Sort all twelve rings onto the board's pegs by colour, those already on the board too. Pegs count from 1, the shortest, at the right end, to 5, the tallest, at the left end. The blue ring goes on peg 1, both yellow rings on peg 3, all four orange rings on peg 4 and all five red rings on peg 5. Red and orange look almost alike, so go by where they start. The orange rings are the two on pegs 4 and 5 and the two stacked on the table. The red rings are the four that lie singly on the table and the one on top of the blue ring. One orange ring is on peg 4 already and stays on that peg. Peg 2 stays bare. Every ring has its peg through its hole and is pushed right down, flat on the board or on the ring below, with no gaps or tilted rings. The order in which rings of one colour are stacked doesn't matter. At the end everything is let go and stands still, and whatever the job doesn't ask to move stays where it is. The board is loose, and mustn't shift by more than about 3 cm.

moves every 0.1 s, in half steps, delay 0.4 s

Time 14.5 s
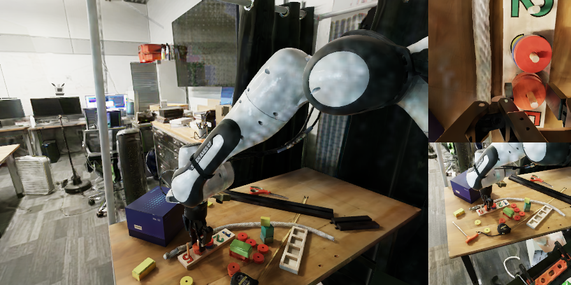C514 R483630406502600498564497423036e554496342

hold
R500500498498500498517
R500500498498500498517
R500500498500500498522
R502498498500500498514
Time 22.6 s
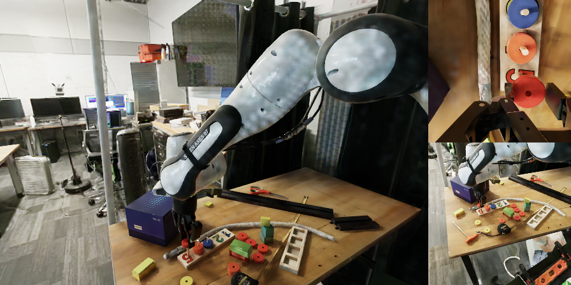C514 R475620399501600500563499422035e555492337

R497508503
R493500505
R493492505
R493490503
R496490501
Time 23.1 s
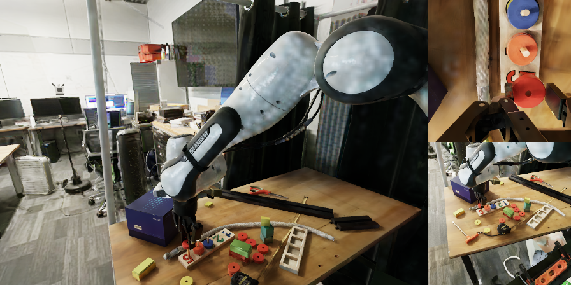C514 R476621399502600500563499422035e555492337

R500494500
R502496498
R503496497
R503496497
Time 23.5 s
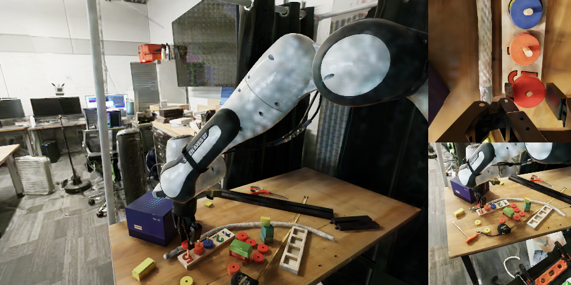C514 R475621399501600500563500422035e555493338

R503496497
R503496497
R503496497
R503496497
R503498497
R503498497
R505500497
R505500497
R505500497
R505518497497500497490
R505536497495500495490
R505550497495500495490
R502562498495500495490
R498562502
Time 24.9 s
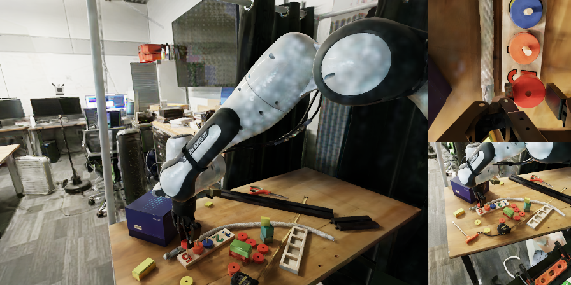C514 R474621399501600500563500422035e555493338

R493560505
R488544510
R485530513
R483520513
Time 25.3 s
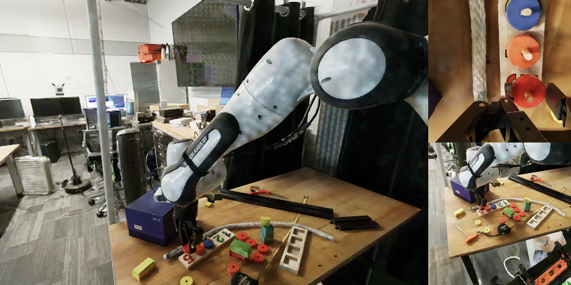C514 R477626398503600498563496422035e554494339

R481514514
R483514511
R488512508
R493508505
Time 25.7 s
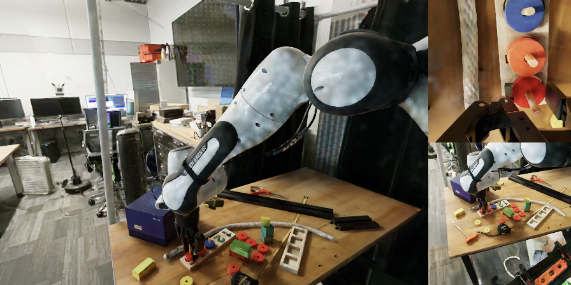C514 R477630397504600498563496423035e552496340

R496504501
hold
hold
hold
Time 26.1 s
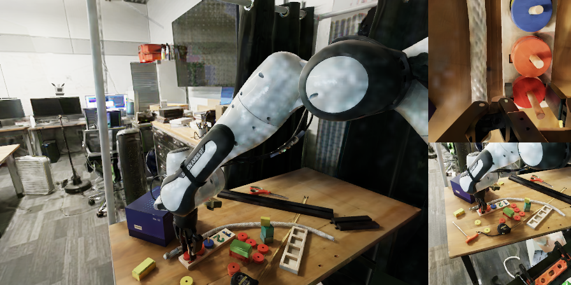C514 R476632399503600498563496423035e551498341

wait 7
R503500497500500500517
R503502497500500500517
R503500497500500500522
R502498498500500500514
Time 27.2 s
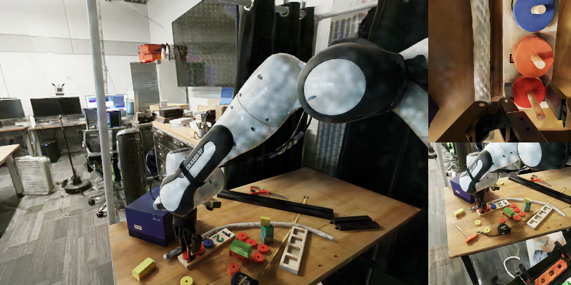C514 R475632399503600498563496422035e551499341

R507478506502500500517
R510458510502500500511
R538444533503500503509
R568434555
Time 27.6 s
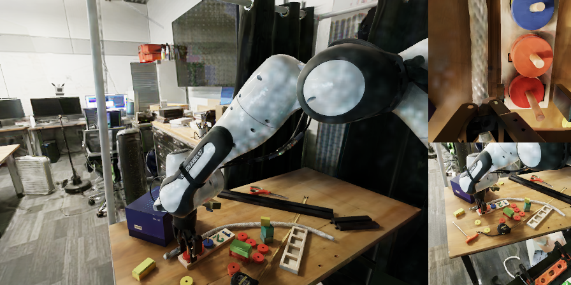C514 R475633398503600497563496422058e551499341

R592450567503502503500
R602472567
R580502546
R554526524502502502500
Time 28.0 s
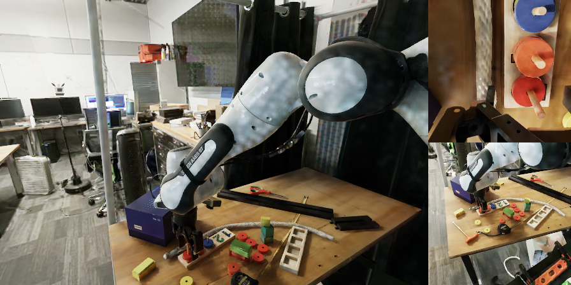C514 R476630401502600498563497423069e552498341

R527532506
R511532498
R503520497
R498510500
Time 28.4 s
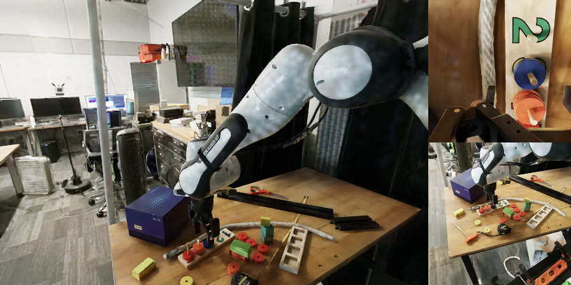C514 R488628412501600499562498422069e558495344

hold
R498496502
R498496502
R498496502
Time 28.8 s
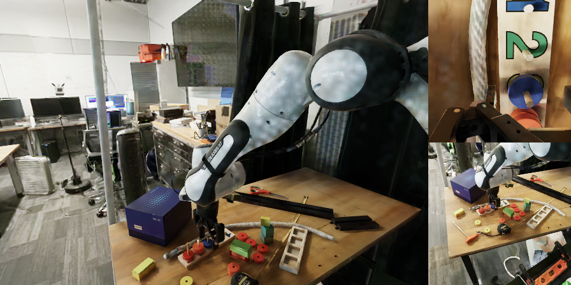C514 R491632411501600499562499422069e558496345

R500496502
R500496502
hold
hold
hold
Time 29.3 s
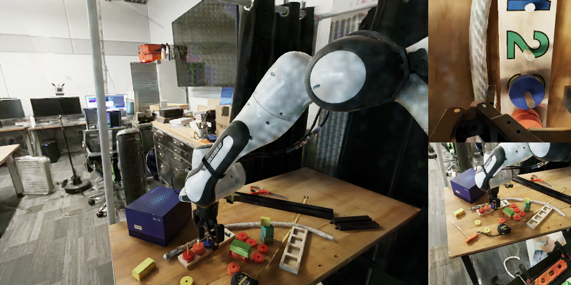C514 R491633411500600499562499422069e557496345

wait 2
R500496500500500500460
R500498500500500500460
R500496500500500500460
R500496500500500500464
R500496500500500500473
R502498500500500500482
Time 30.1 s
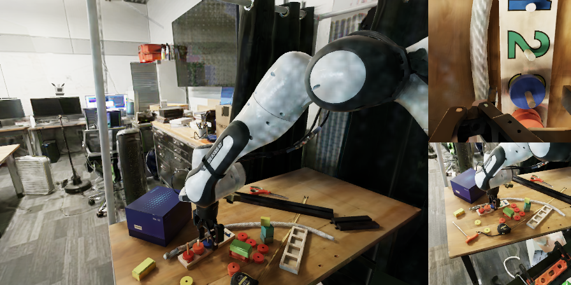C514 R491633412500600500562499422062e557496345

R502484498500500500486
R502468498500500498486
R502452498500500498486
R507440495
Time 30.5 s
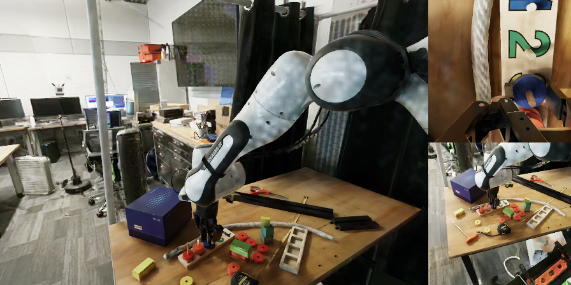C514 R490632412500600500562500422036e558495345

R518438500
R529442506
R559462529
R585480551499498496490
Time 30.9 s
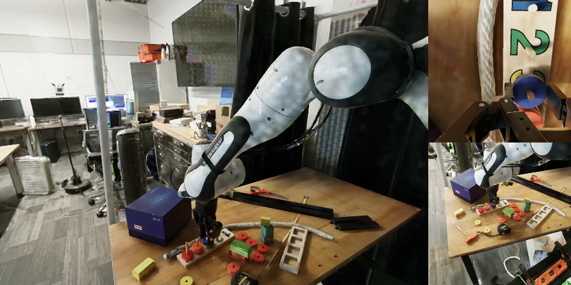C514 R489627413499600500562501422036e559493344

R594508559
R592528558497496495490
R565542538
R539552520
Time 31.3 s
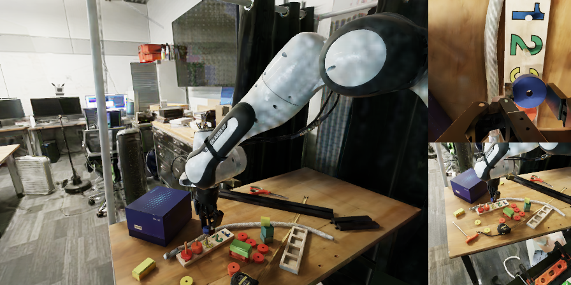C514 R492620416498600501562502422036e562490343

R515554507
R500552502
R496540501
R495526503
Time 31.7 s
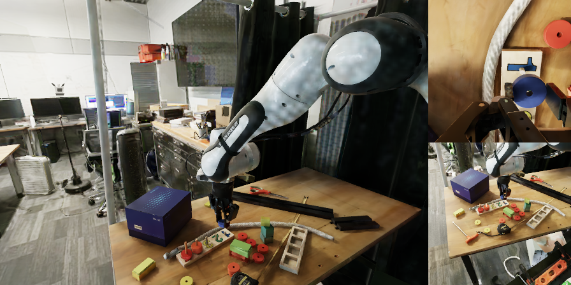C514 R505622424500600500563500422036e566490346

R493518505
R493512505
R493512505
R493512505
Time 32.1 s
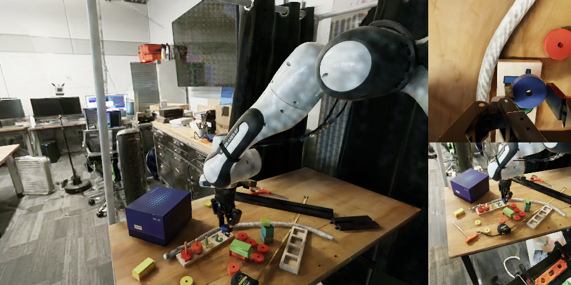C514 R507627424501600500563499423036e565492348

R495512505
R495512505
R497508505
R497504505
R499500506
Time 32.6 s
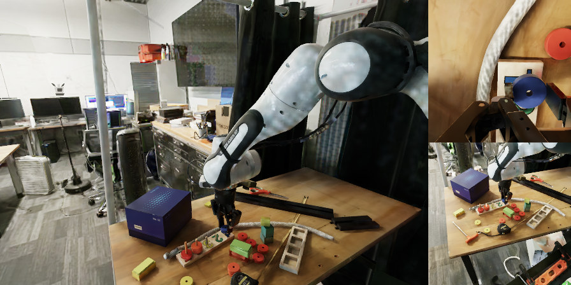C514 R506628424501600500564499423036e564493349

R499498504
hold
hold
hold
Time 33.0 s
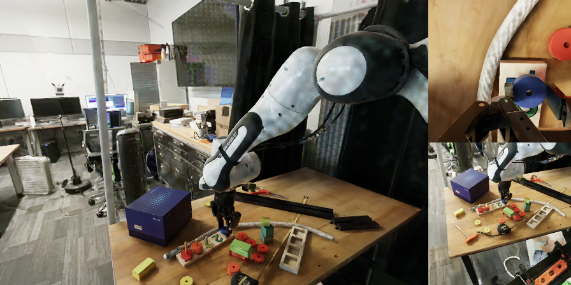C514 R506629425501600500564500423036e564494349

R501500496
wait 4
R500504498
R500510500
R498516502
R495514503
R495510505
R495510503
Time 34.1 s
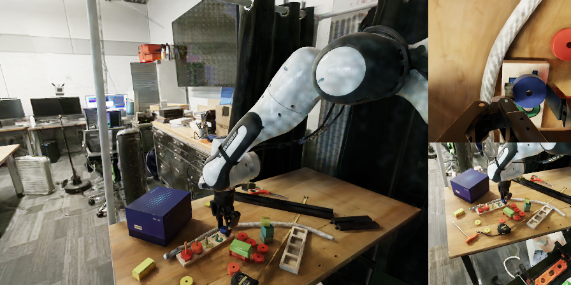C514 R506629425500600500563500423036e564494350

R497506503
R497502505
R497500505
R497500503
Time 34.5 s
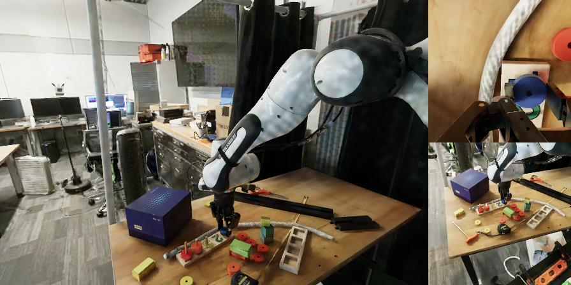C514 R506631425501600499564499423036e563495350

hold
hold
hold
R500504500498500500490
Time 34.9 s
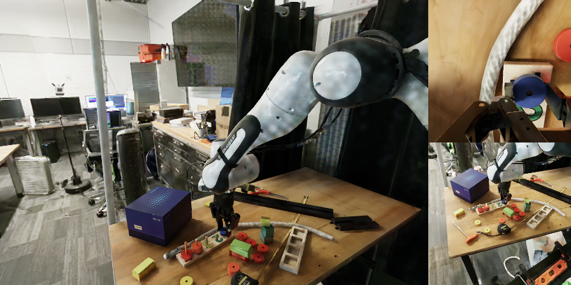C514 R505631425501600500564499423036e563495350

R500508500
R500508500
R500506500
R500504500498500500517
R500500498500500500517
R500498498500500500522
R500498498500500500514
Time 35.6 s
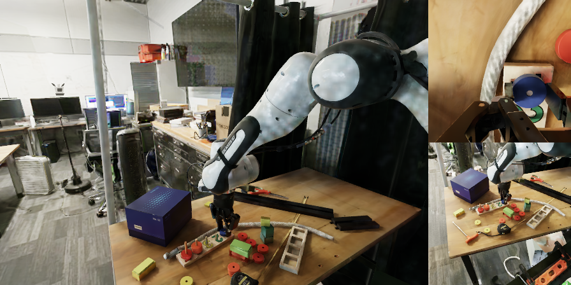C514 R505632425501600499564499423036e563496351

R500480498500500500510
R502462498
R513450497500524500500
R526440491498550498500
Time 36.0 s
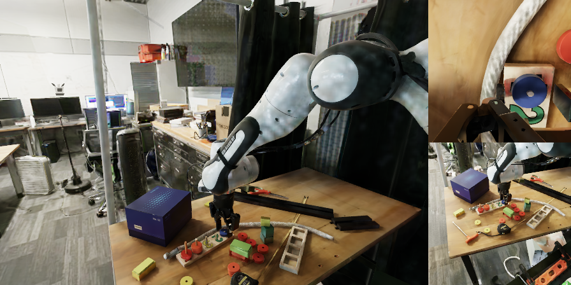C514 R505632426501600499564499423055e563496351

R546444485498576498500
R562452478498590498500
R571468472498598498493
R574478469499600496493
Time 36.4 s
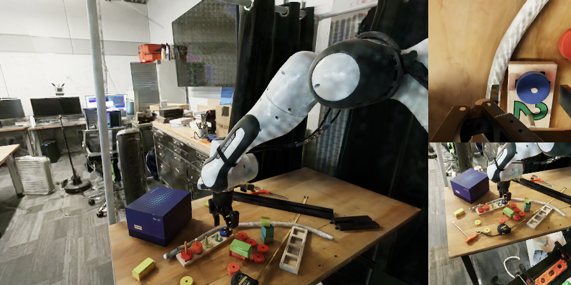C514 R504630427500600500559500420062e563495350

R569492472500602498495
R565502475502602498500
R552518478502602498500
R541530480502602498500
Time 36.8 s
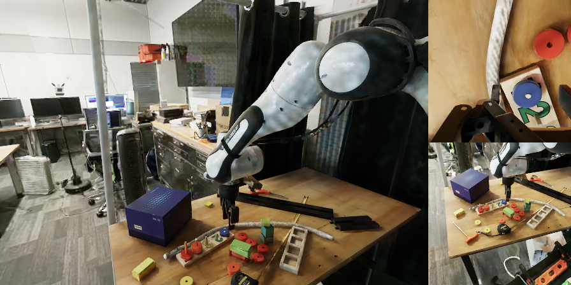C514 R512625427500600499513499401054e565491347

R528536483504572499500
R519542486504544499500
R515542487505522497500
R515540487503512497500
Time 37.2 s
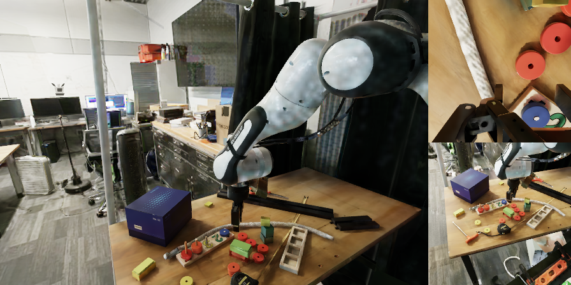C514 R519627426500600498469498405054e565490346

R512524490502508498500
R510512492502506498500
R508502493
R505498495
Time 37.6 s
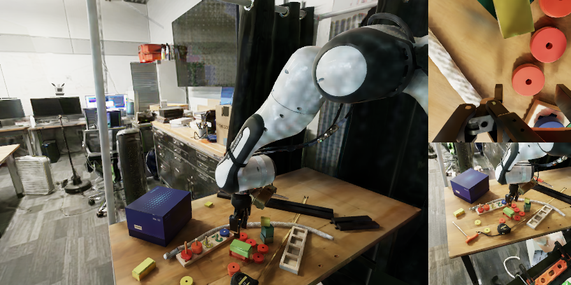C514 R521634424500600498448498415054e562492346

R505496495
R505496495
R506496493
R506496493
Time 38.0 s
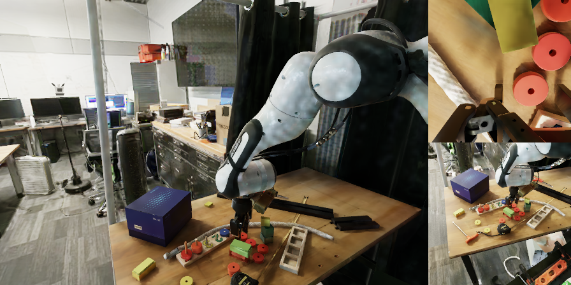C514 R521636424500600498447498415054e562493346

R505494495
R505494497
R504492499
R502492498
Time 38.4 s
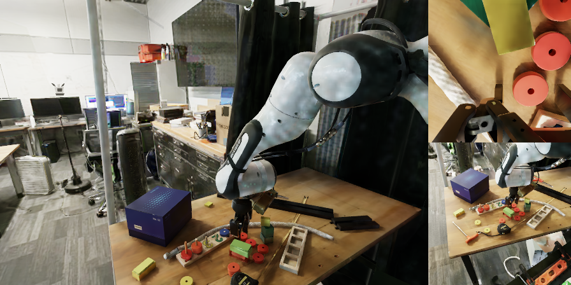C514 R521636424500600499446499416054e561493346

R502494498
hold
hold
hold
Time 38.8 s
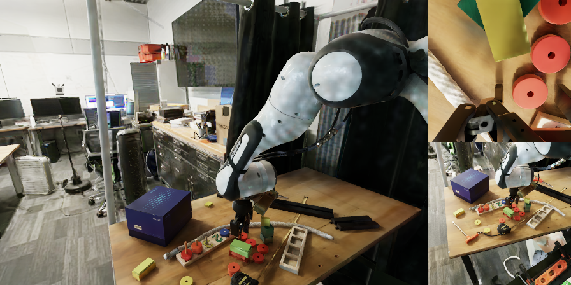C514 R522636424501600499445500416054e561493346

hold
hold
R498502500500498500467
R498502500500498500467
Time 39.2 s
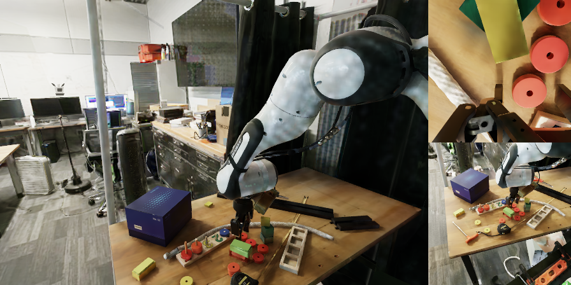C514 R522635423500600499445500416054e562492345

R498502500500498500469
R500502500500498500479
R498480500500494500486
R498458500500490500486
R476424489500466500486
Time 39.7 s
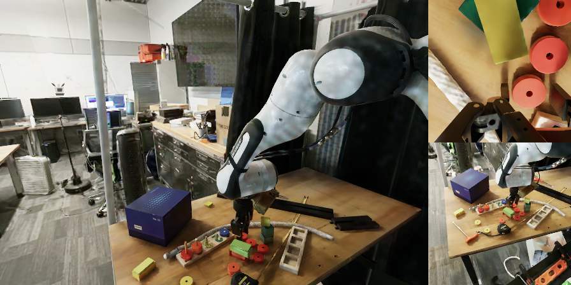C514 R522635423500600499445500416039e562492345

R454396474500442500490
R424394453498424498490
R398404440498416500490
R382428432498412498490
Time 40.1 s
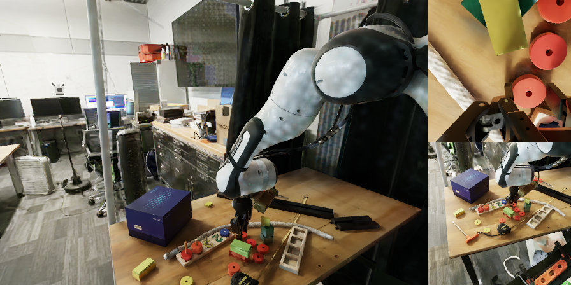C514 R521633424500600500448500415035e562491344

R373448434498410498490
R372470440499410496490
R370484446499410496490
R379498456499416496490
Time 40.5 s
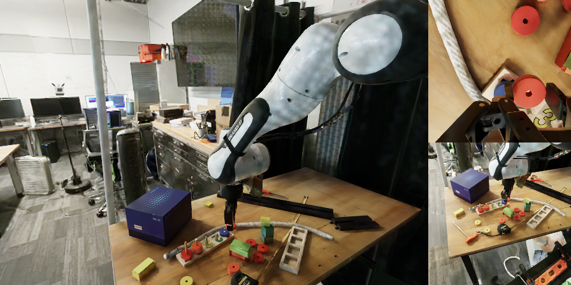C514 R509619417499600501482501402035e565485339

R387512466499424496490
R410530481499438496490
R430542493499450494490
R458548505499468494490
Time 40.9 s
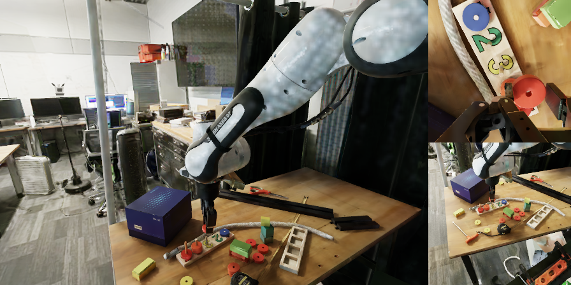C514 R489612405498600500528501404035e564484335

R475546513501482496490
R486534517501492496490
R488522518
R486512517
